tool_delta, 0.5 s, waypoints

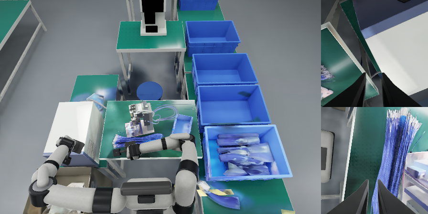R -204 1167 387, -28 92 29, -20 -35 92, 12. L -520 1101 387, -15 95 29, -93 -24 29, 20. Camera 1288, 0 85 53, 100 0 0

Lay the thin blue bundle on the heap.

R498500500500499500501 L500500500500500500501
